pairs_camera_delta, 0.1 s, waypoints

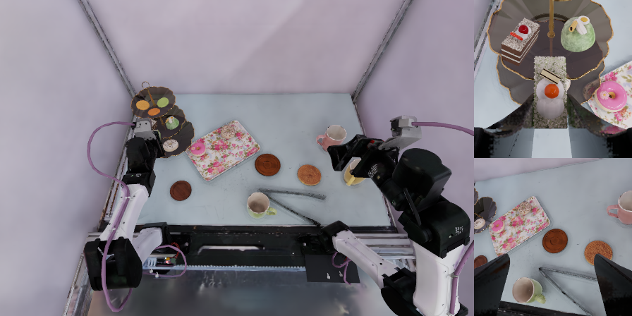R 281 -22 613, -19 -68 71, 95 5 30, 84. L -312 -64 921, -11 -67 74, 99 -11 4, 27. Camera 951, -2 -51 -86

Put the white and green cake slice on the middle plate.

R: position x=+0 y=+0 z=+0 | L: position x=-3 y=-20 z=+4 rotation rx=+0.3 ry=+1.1 rz=+0.2 grip=-1
